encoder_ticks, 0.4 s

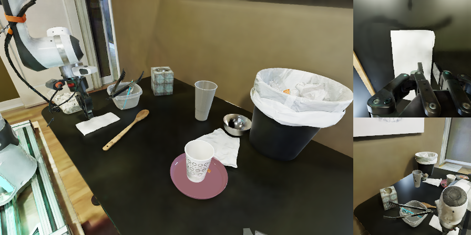R joints 46 27 -1 -143 -34 156 73, 283 263 33, 2 -29 -96, -7 96 -29, 26. Camera 120 -491 501, 56 61 -56, 76 -64 5
2574,2356,2036,416,1663,3827,2878,26

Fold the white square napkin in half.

2418,2112,2124,244,1849,3879,2624,78
